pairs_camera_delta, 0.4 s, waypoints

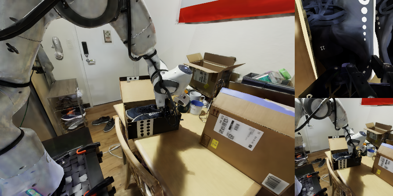R 115 97 760, -15 65 74, -11 -76 64, 30. Camera 539, 3 -88 -48

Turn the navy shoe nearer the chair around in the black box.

position x=-4 y=-1 z=-2 rotation rx=+3.1 ry=-0.7 rz=+0.8 grip=-30
